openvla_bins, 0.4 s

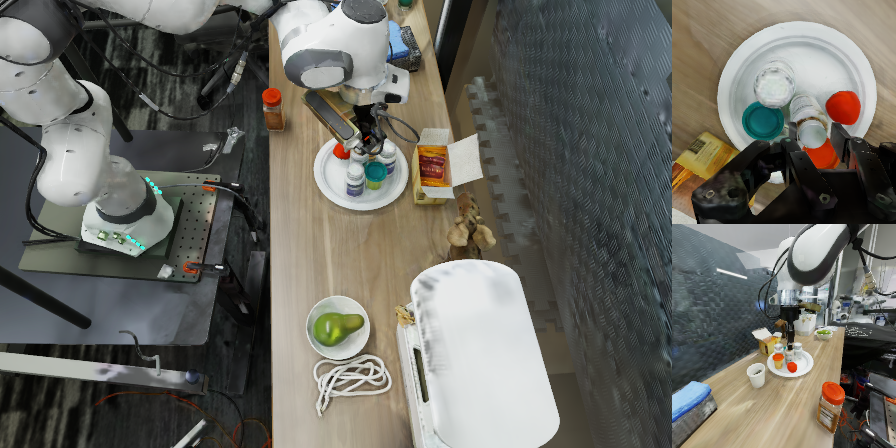R 50 -174 1016, 1 45 89, -61 -71 36, 33. Camera 931, 0 -45 -89

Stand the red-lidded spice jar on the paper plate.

123 119 118 127 127 129 146
